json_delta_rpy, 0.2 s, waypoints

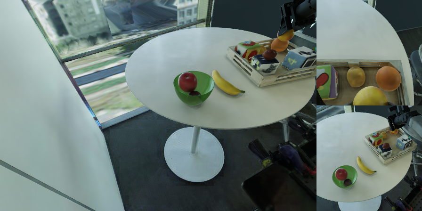R 550 -246 140, 67 -27 -69, -28 -96 10, 55. Camera 146 542 457, 66 -24 -72, -43 -90 -9

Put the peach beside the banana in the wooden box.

{"arm": {"position": {"x": 5.8, "y": 3.0, "z": -37.7}, "rotation": {"roll": 2.2, "pitch": 3.8, "yaw": 1.6}, "grip": 0.70}}
